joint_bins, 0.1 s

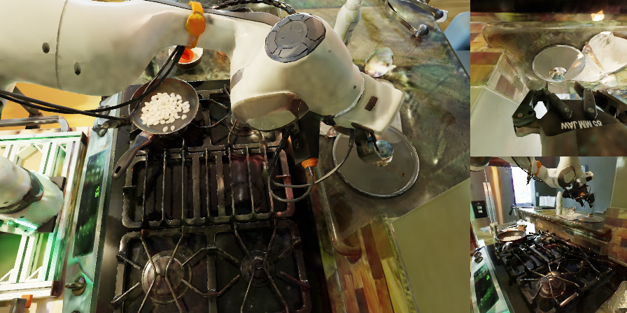R joints -4 29 3 -82 4 149 -6, 846 -17 279, 60 3 -80, -3 100 2, 67. Camera 559 -309 798, 3 46 -89, 100 -5 0

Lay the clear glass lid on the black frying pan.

128 128 128 127 127 129 128 195
